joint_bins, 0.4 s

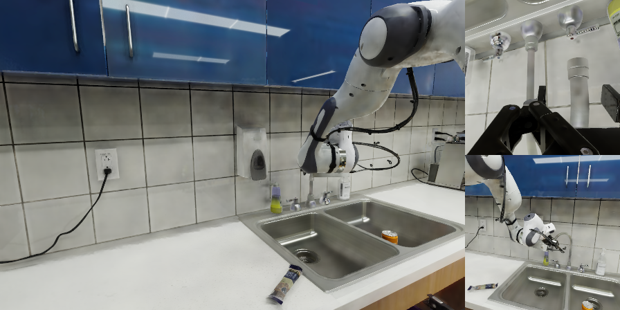R joints -6 32 -9 -115 13 197 -4, 737 -240 230, 71 -31 -64, 40 92 0, 60. Camera -45 467 450, 92 -38 -13, -39 -92 -3

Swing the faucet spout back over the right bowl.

128 128 128 128 129 129 127 177
